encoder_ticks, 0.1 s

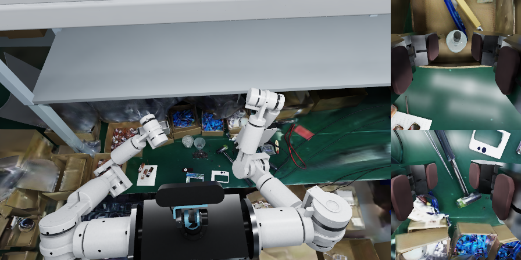R joints 157 -114 -72 -86 149 -148 -20, 413 -268 138, -2 18 -98, -10 98 18, 57. L joints -130 -96 148 -99 -14 116 -74, 599 192 58, 34 5 -94, 19 -98 1, 57. Camera -101 -11 1277, 52 -2 -86, -6 -100 -2
3834,747,1232,1068,3742,368,1821,57,563,958,3728,927,1888,3369,1203,57

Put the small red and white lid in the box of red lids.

3834,747,1232,1068,3742,368,1821,57,554,945,3711,922,1882,3392,1209,57
